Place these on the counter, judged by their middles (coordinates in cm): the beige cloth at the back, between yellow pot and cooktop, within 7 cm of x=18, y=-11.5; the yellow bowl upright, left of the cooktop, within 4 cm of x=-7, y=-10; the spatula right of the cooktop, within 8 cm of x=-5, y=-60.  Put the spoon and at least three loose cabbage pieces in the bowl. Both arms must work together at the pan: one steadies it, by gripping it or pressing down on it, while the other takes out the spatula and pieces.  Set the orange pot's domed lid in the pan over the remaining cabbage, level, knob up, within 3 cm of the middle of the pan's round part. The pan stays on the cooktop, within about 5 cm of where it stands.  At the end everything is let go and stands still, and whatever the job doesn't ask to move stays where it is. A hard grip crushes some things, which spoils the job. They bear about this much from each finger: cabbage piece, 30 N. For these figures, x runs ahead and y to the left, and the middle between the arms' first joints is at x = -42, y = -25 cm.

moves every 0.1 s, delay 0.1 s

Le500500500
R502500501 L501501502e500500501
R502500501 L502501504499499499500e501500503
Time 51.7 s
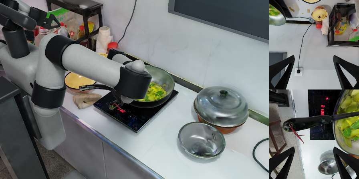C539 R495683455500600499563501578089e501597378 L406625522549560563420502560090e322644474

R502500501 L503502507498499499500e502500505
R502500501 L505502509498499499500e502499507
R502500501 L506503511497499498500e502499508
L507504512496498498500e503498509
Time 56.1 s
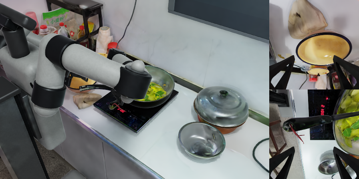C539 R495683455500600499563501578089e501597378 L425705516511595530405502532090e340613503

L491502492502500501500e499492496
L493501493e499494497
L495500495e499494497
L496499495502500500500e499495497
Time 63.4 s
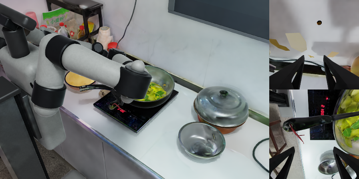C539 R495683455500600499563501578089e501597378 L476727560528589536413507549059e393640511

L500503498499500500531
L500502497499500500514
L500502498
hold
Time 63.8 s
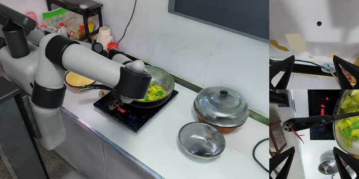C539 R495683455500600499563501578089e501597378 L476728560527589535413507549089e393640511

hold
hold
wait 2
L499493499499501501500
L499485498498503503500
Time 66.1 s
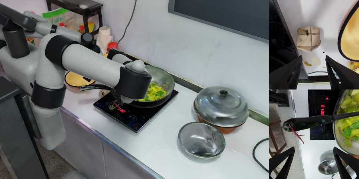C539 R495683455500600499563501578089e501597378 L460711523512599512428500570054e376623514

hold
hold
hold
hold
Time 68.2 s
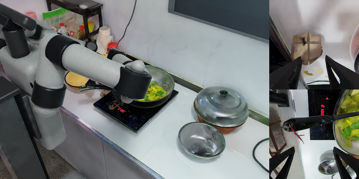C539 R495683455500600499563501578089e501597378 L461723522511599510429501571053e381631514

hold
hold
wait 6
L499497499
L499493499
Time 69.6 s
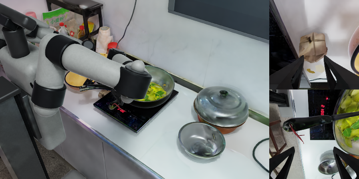C539 R495683455500600499563501578089e501597378 L459717515518598510429507570032e373628513

L484505475498498490483
L483514475498499493492
L489520482499500496495
L495522488499500497500
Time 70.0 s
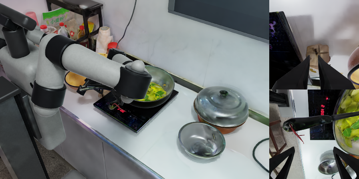C539 R495683455500600499563501578089e501597378 L454722506526596509429513569019e366628512

L499524496
L500526497
L502519497
L504512496
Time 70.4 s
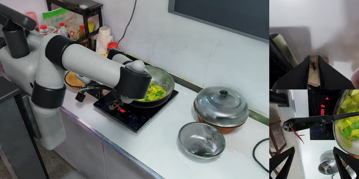C539 R495683455500600499563501578089e501597378 L453731506527596509428514568019e366633511

L504505498
L503502499
L503501499
L503500499
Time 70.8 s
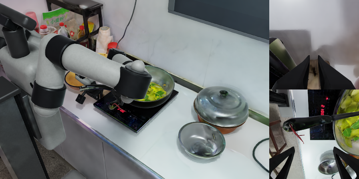C539 R495683455500600499563501578089e501597378 L453732505527596509428514568019e367634511

L502500499
hold
hold
hold
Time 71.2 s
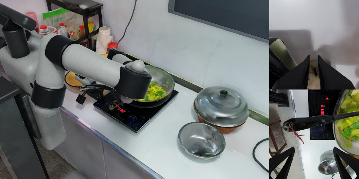C539 R495683455500600499563501578089e501597378 L454732505528596508429515569019e367635511

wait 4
L502500502
L503500504
L506499507
L510498512
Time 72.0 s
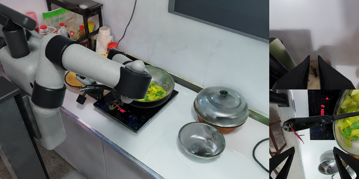C539 R495683455500600499563501578089e501597378 L454733507528596509429514568019e368635511

L513497517501498501500
L514497519502496501500
L515496523505494502500
L514496527506492502500
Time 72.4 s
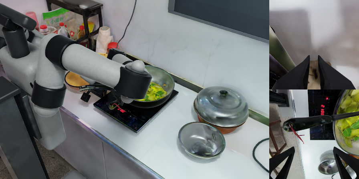C539 R495683455500600499563501578089e501597378 L460733515525596514424511564019e373637512

L515496529506492502500
L515496530506492502500
L515496530505493501500
L516496531504494499500
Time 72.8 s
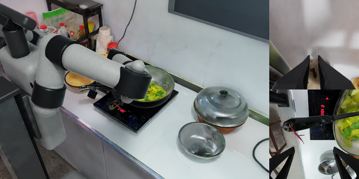C539 R495683455500600499563501578089e501597378 L464733525522595522418505557019e378639511

L516496533503495499500
L516496532503495499500
L517496531503496499500
L518496530503496499500
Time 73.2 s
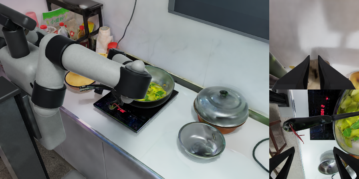C539 R495683455500600499563501578089e501597378 L470733538520594528414504550019e385641511

L517496529503496499500
L516495527503497499500
L513495519502498499500
L510495513
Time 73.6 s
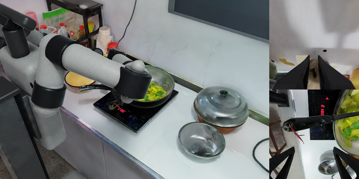C539 R495683455500600499563501578089e501597378 L474733549519593532411503545019e392642510

L506495506
L503495504
L503495502
L503495502
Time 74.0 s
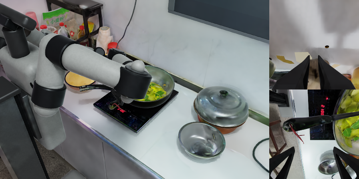C539 R495683455500600499563501578089e501597378 L475733550519593532411503545019e394642510

L502495502
L501495503
L501496503
L501498501
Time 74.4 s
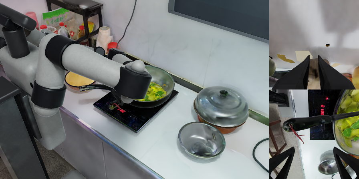C539 R495683455500600499563501578089e501597378 L476732551520592533411503546019e394642510

hold
hold
hold
L498493498
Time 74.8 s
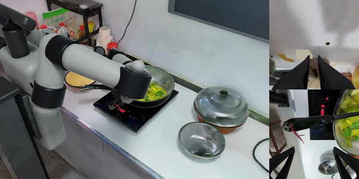C539 R495683455500600499563501578089e501597378 L476732551520592533411503546019e393641510

L497486496
L493470494
L487461492
L478453492
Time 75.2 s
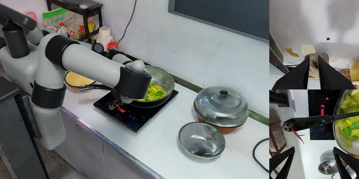C539 R495683455500600499563501578089e501597378 L476721546521593531412505547019e386636512

L469451494
L456460496499495500500
L448469498497493499500
L437486499492489499507
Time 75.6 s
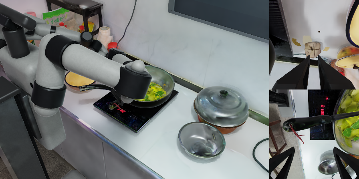C539 R495683455500600499563501578089e501597378 L463703542523593530410508544018e370623514

L433497500489486497507
L430504500487484496510
L428508497486483496507
L428510496486483496510
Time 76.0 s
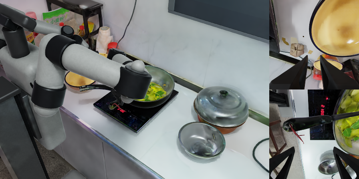C539 R495683455500600499563501578089e501597378 L434702541525595517404522520032e350610507

L429509495486484496507
L433507495486485496509
L435506494486485496506
L451506495490488498505
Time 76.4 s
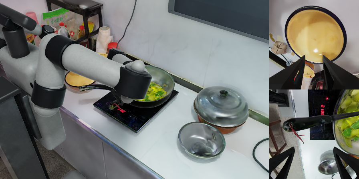C539 R495683455500600499563501578089e501597378 L413703539531595506405531498042e340603501

L463506498493492500500
L485504496496496499500
L494504496
L496504497
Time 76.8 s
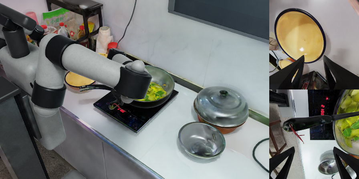C539 R495683455500600499563501578089e501597378 L405703539531595503405531491044e337599498

L496504497
L496504497
L496503497
L498502498
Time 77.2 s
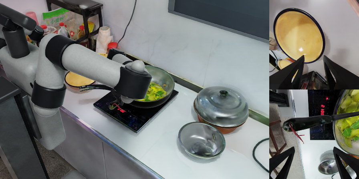C539 R495683455500600499563501578089e501597378 L404704538530595503405531490044e337599497

hold
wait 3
L500507499
L500513498
L500526497
